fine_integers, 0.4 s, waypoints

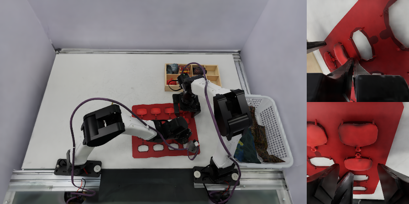R 282 -173 32, 5 2 -100, 13 -99 -1, 65. L 219 -159 17, 35 -63 -70, -65 37 -66, 0. Camera -184 -25 944, 51 1 -86, 5 -100 1
28214,-17324,3157,-31178,-1952,-809,6478,21895,-15934,1696,-12543,25661,-12058,0

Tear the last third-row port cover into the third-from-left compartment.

26726,-17614,-188,-31577,-1967,1105,6447,21093,-14253,-638,-12614,26155,-10767,0
